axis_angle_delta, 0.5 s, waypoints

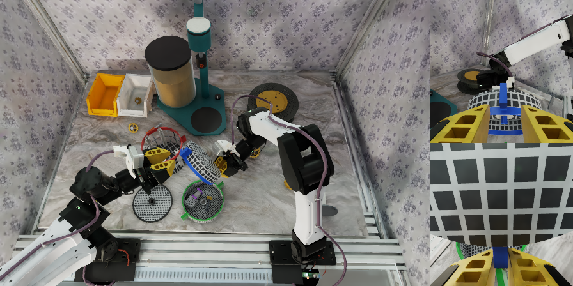R 229 -42 107, -53 74 -41, 85 49 -22, 8. L 195 85 281, 51 -86 4, -85 -50 19, 26. Camera -84 -49 877, 48 2 -88, 1 -100 -2

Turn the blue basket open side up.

right position: 0.0 0.0 0.0; rotation: -0.78 -0.62 -0.09 0.2; gripper: 0.0
left position: 2.1 -3.4 -0.7; rotation: 0.66 0.70 -0.26 1.0; gripper: 2.7
